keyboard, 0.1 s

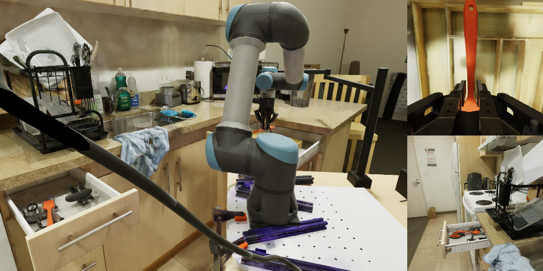R 324 370 1280, -1 100 0, -75 -1 67, 15. Camera 370, 0 31 95, 100 0 0

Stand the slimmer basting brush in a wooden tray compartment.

> d13 f9 s4 k1 j1 x15
